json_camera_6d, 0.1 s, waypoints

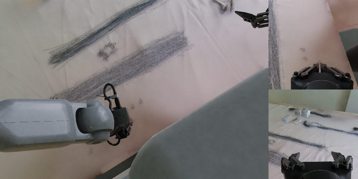R 307 -246 921, -65 -39 66, 60 -79 13, 89. L -11 101 1057, 32 6 94, 28 95 -15, 7. Camera 1091, 0 -17 -98
{"right": {"position": [0.307, -0.246, 0.921], "rotation": [-0.469, -0.478, -0.743, 0.603, -0.788, 0.125], "gripper": 0.089}, "left": {"position": [-0.011, 0.101, 1.057], "rotation": [0.903, -0.316, -0.290, 0.282, 0.947, -0.154], "gripper": 0.007}}

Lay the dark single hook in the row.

{"right": {"position": [0.307, -0.246, 0.921], "rotation": [-0.469, -0.478, -0.743, 0.603, -0.788, 0.125], "gripper": 0.089}, "left": {"position": [-0.017, 0.094, 1.057], "rotation": [0.742, -0.626, -0.240, 0.613, 0.779, -0.133], "gripper": 0.005}}
